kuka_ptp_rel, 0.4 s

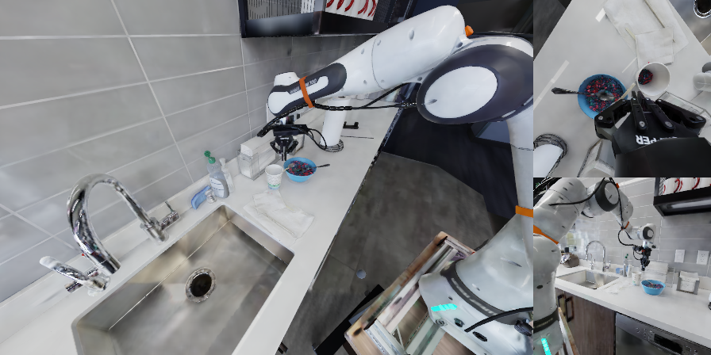R joints 12 35 -6 -81 7 111 31, 680 111 156, -12 5 -99, 45 89 -1, 10. Camera 158 511 596, 66 -38 -65, -52 -85 -3

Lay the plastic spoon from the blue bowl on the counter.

PTP_REL {A1 -2.76, A2 0.88, A3 -1.57, A4 -1.96, A5 7.34, A6 2.18, A7 14.06}
GRIP(9.7)
